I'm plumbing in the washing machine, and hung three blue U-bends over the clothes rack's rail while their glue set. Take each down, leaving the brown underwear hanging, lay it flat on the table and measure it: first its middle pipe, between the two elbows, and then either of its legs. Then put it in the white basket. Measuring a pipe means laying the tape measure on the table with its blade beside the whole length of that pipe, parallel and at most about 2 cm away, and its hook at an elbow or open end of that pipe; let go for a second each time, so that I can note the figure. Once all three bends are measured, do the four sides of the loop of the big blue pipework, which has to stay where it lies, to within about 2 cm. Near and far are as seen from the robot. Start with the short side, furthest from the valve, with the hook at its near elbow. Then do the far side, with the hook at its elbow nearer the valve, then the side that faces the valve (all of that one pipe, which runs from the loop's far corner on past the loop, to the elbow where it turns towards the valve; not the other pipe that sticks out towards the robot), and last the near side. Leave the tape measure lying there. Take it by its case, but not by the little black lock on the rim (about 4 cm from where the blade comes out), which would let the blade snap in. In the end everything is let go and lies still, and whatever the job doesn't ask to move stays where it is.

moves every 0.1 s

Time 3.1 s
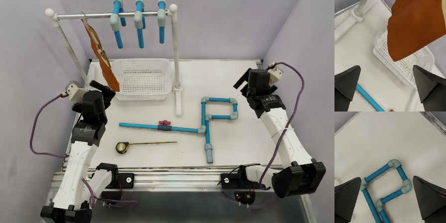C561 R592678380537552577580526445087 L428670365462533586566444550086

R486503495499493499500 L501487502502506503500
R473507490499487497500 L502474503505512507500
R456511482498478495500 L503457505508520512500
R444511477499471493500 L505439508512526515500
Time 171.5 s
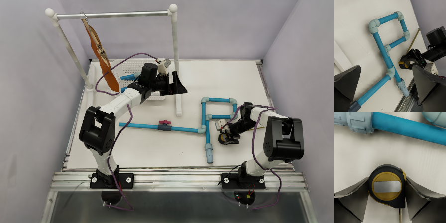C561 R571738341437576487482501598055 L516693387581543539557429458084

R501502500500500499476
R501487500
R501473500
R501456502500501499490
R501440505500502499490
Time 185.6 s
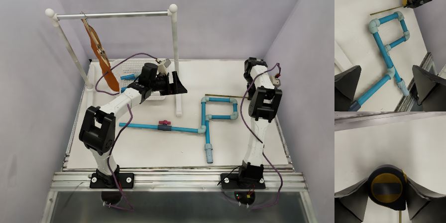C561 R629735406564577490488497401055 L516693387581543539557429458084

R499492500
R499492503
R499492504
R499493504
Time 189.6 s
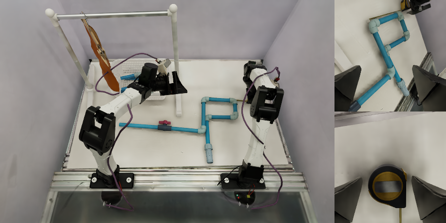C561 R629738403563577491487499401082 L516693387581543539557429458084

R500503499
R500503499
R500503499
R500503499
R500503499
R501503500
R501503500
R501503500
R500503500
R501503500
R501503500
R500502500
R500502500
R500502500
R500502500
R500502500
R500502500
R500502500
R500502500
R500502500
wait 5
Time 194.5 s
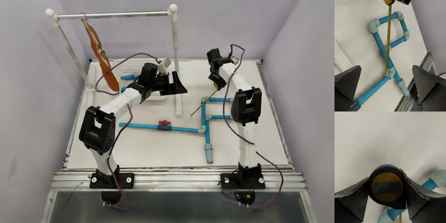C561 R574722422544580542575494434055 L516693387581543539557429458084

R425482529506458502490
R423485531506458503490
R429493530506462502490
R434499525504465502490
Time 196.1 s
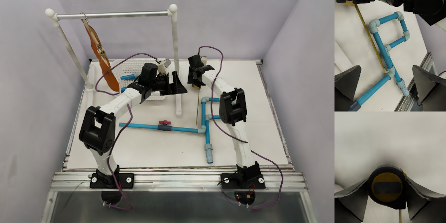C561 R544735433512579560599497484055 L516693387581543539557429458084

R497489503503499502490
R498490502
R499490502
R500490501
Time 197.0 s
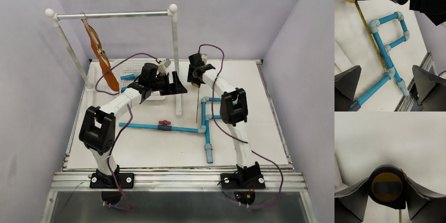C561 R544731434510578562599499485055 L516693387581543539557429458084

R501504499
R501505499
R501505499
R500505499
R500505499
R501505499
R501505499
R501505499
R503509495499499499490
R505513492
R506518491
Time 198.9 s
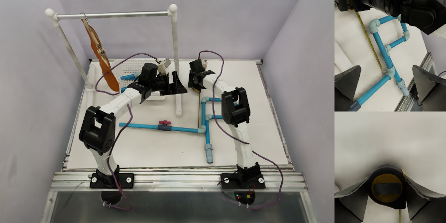C561 R545739430510578561599498486055 L516693387581543539557429458084

R502499501
R502499502
R502500502
R502500502
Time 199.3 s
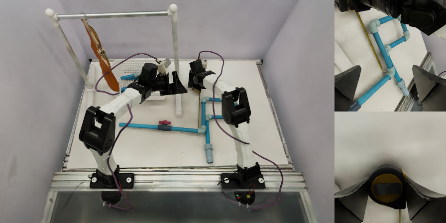C561 R545738430509578562599498488055 L516693387581543539557429458084

R502500501
R502500501
R502499501
hold
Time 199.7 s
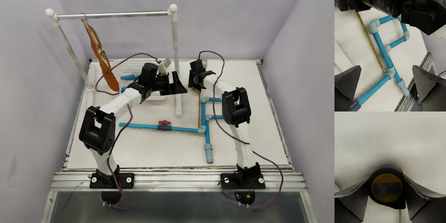C561 R545738430509578562599499488055 L516693387581543539557429458084

hold
hold
hold
R498500499
R498500499
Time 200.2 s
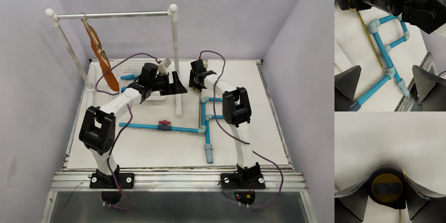C561 R546738430509578562599499487055 L516693387581543539557429458084

R498500499500500500528
R498500499500500500528
R498500499499500500526
hold
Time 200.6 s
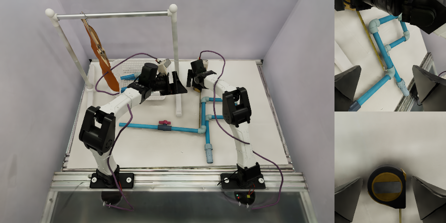C561 R546738430509578562599499487082 L516693387581543539557429458084

hold
hold
hold
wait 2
R499501500
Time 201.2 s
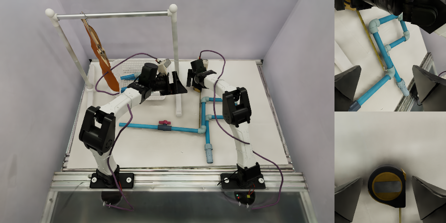C561 R546738430509578562599499487082 L516693387581543539557429458084

R498504500
R499505499
R500506499
R500506499
R500506499
R500506499
R501506499
R501506499
R501506499
R500506499
R500506499
R501506499
R501505500
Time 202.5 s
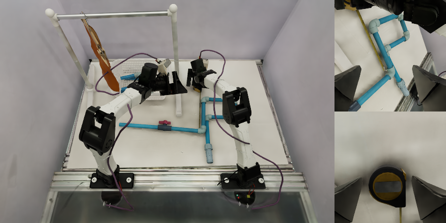C561 R546737430509578562599499487082 L516693387581543539557429458084

R500505500
R500504500
hold
R500498501
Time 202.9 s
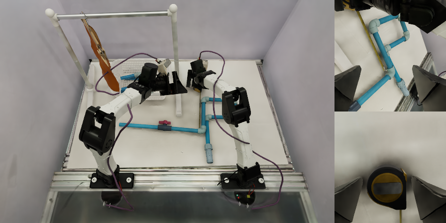C561 R546739430509579561599499487082 L516693387581543539557429458084

R500497501
R500497501
R500497501
R500497501
R500497501
R499498500
R500498501
R500498501
R500498501
R499498500
R500498500
R500498501501499500460
R500498501501499500460
R500498500501499500460
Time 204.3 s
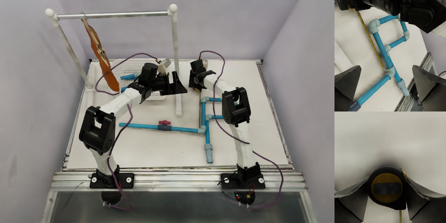C561 R546739430509578561599499487055 L516693387581543539557429458084

R499498500501500500476
R500498500501500500476
R500498500501500500476
R496493505
R492489510
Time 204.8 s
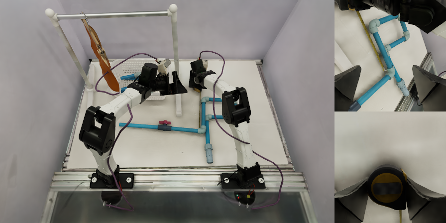C561 R546739430509578561599499487055 L516693387581543539557429458084

R492472511
R493458510
R498451502
R502449495496501498490
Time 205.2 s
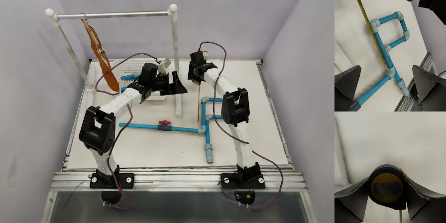C561 R543724436507575566599502487055 L516693387581543539557429458084

R515460484494506498490
R526474475493511497490
R545494459491520497490
R557494449493526498490
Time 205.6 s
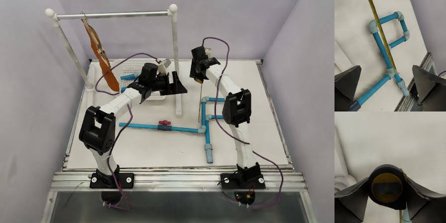C561 R546719431512577562598500482055 L516693387581543539557429458084

R568483449498532499490
R573471457504535500490
R573470463507536500490
R571479461506536500490
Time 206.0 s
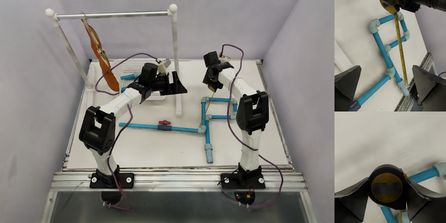C561 R567715413531580552588497452055 L516693387581543539557429458084

R569487458504536499490
R568491457503536499490
R569493454502536498490
R570494450501536498490
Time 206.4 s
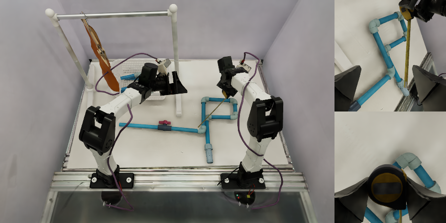C561 R586714401546578542568500426055 L516693387581543539557429458084

R571495447500536498490
R570496446499535497490
R569498445498535497490
R568501444497534497490
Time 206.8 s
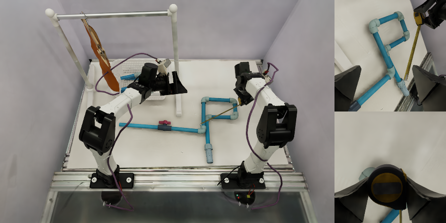C561 R603713389556578528544501410055 L516693387581543539557429458084

R567502442497534497490
R566503441496534497490
R562502443496532497490
R558502446496530497490
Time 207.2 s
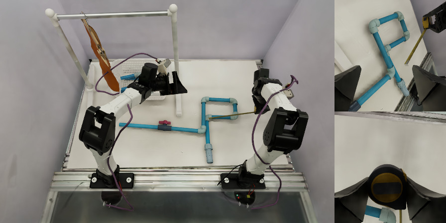C561 R625715373562578507508502400055 L516693387581543539557429458084

R544509455495523498490
R531516463495517498490
R516526475495510498490
R508533484496506498490
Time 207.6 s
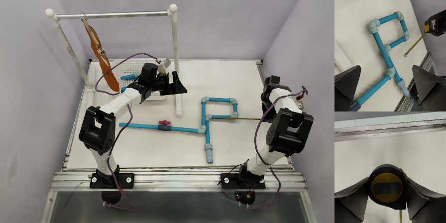C561 R633721364562578495492500400055 L516693387581543539557429458084

R506536492497504498490
R506538495497503497490
R507529495497503498490
R506519494496503498490
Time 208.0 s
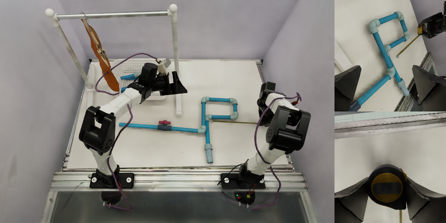C561 R633730364562578496492501400055 L516693387581543539557429458084

R506507494497503497490
R506504494496503498490
R506504491495503498490
R505505490494502498490
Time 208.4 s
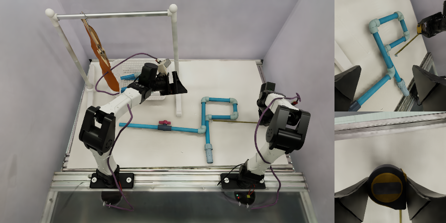C561 R633731365563578496491503400055 L516693387581543539557429458084

R504504490494502498490
R503503491495502499490
R502501492496501500490
R501499495
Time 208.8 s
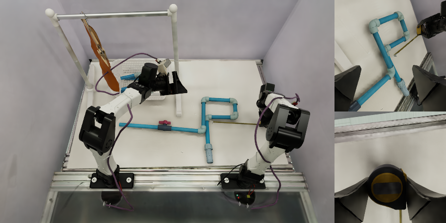C561 R634732362564577492489499401055 L516693387581543539557429458084

R500498498
hold
R499498502
R500498503
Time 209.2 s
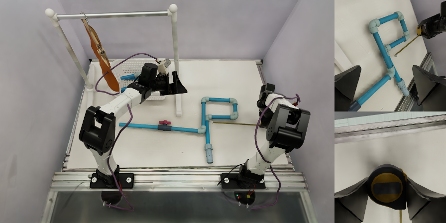C561 R635732362563577491489498401055 L516693387581543539557429458084

R500498504
R500498504
R500498504
R500498503
R500499502
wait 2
R498506503500501500490
R498512504
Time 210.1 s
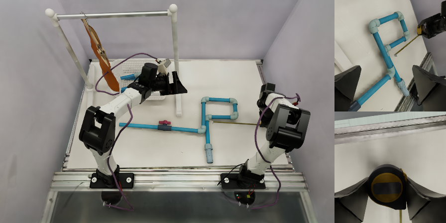C561 R635732362563577491489498401055 L516693387581543539557429458084

R497517506
R497520506
R497516510
R497513512503502499490
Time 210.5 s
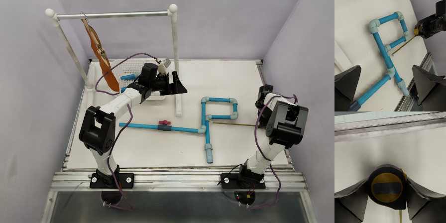C561 R634737362563577489488495401055 L516693387581543539557429458084

R497508511503502499490
R498504509504502499490
R499502507504501499490
R500501505503501499490
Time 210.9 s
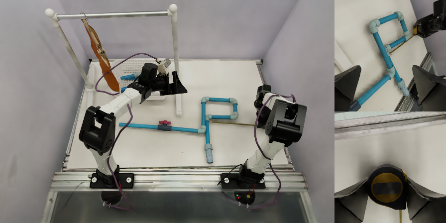C561 R634738364562577489488496401055 L516693387581543539557429458084

R499501504
R499501504
R499501503
R500501502
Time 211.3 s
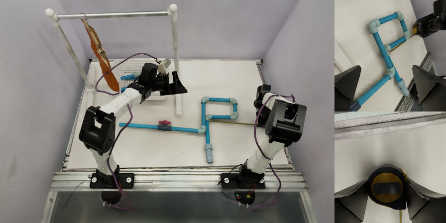C561 R634738365563577490487498401055 L516693387581543539557429458084

hold
hold
R500501499
R500502498
R500501498
R500502498
R500501498
R500501498
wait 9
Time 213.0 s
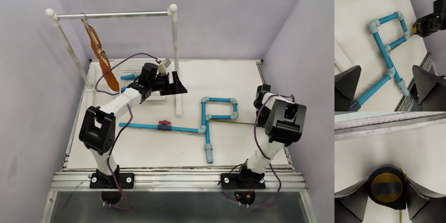C561 R634738365563577491487499401055 L516693387581543539557429458084

R499501498499500500528
R499501499500500500528
R500501499500500500526
hold
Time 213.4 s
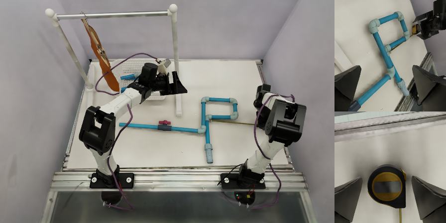C561 R634738365564576490487498401082 L516693387581543539557429458084

R498501499
R498501499
R498501499
R499501499
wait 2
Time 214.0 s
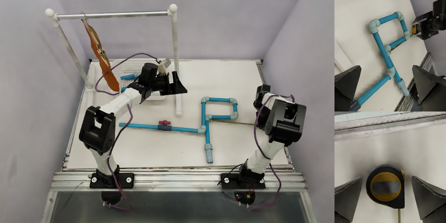C561 R634738365564577490487498401082 L516693387581543539557429458084

hold
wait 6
R499500501500500500460
R499500501500500500460
R499500501500500500460
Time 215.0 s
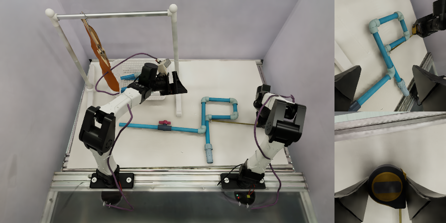C561 R634738365564576490487498401055 L516693387581543539557429458084

R499500500500500500476
R499500500500500500476
R499500500500500500476
R498498500
R496495501
R494495501
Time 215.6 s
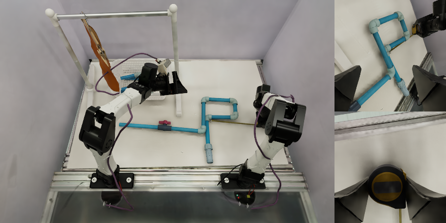C561 R634738365564576490487498401055 L516693387581543539557429458084

R493495502
R496495501
R499495501
R501495500
